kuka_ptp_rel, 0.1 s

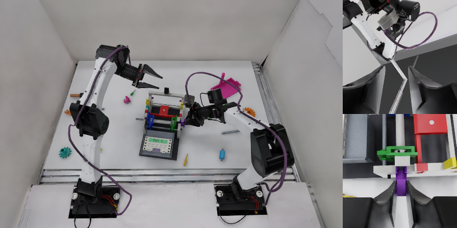R joints 17 90 55 -18 -49 -45, 307 -89 112, 14 84 -53, 99 -17 -1, 12. L joints -15 131 144 -95 68 -66, 362 33 322, -19 -91 -37, 78 -37 50, 39. Camera -170 -14 946, 53 -1 -85, -1 -100 0

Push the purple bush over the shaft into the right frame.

R: PTP_REL {A1 0.26, A2 0.08, A3 0.03, A4 0.21, A5 0.09, A6 0.07}
R: GRIP(0.0)
